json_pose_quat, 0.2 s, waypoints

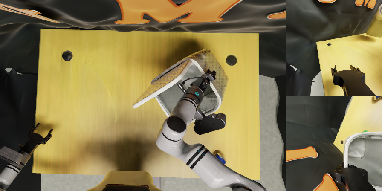R 471 -277 403, 56 -47 -68, -36 60 -71, 10. L 232 424 112, 75 -31 -59, -39 -92 -1, 64. Camera 351 -59 1134, 5 0 -100, 2 -100 0
{"right": {"position": [0.471, -0.277, 0.403], "rotation": [0.211, -0.290, 0.869, -0.339], "gripper": 0.010}, "left": {"position": [0.232, 0.424, 0.112], "rotation": [0.086, 0.873, -0.179, 0.444], "gripper": 0.064}}

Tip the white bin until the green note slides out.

{"right": {"position": [0.469, -0.226, 0.378], "rotation": [0.193, -0.298, 0.896, -0.267], "gripper": 0.000}}
